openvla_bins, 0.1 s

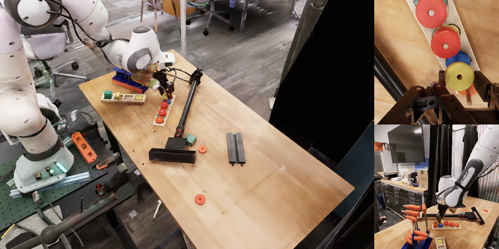R -99 -139 1227, 19 63 75, -78 -36 50, 36. Camera 862, 0 -69 -73

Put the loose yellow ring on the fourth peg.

128 128 128 127 126 129 0
